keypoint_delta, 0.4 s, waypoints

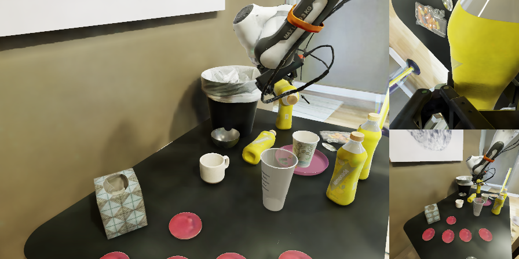R 309 309 871, 52 79 33, -84 54 4, 61. Camera 564, -2 46 89, 100 5 0

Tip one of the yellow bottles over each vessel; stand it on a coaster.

R534522506465492548539459534
